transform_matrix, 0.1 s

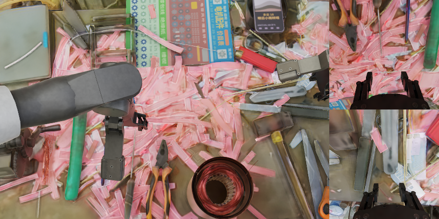R 466 -360 38, 0 0 -100, 100 9 0, 40. L 366 113 122, 0 0 -100, 16 99 0, 54. Camera 156 36 1020, 26 -1 -97, -4 -100 0
right matrix: -0.091 0.996 0.001 0.466 0.996 0.091 0.002 -0.360 0.002 0.001 -1.000 0.038; gripper: 0.040
left matrix: -0.987 0.161 0.005 0.366 0.161 0.987 0.001 0.113 -0.004 0.002 -1.000 0.122; gripper: 0.054

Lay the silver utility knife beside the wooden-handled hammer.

right matrix: -0.093 0.996 0.000 0.466 0.996 0.093 0.002 -0.360 0.002 0.000 -1.000 0.031; gripper: 0.039
left matrix: -0.987 0.161 0.004 0.366 0.161 0.987 0.001 0.113 -0.004 0.002 -1.000 0.122; gripper: 0.055
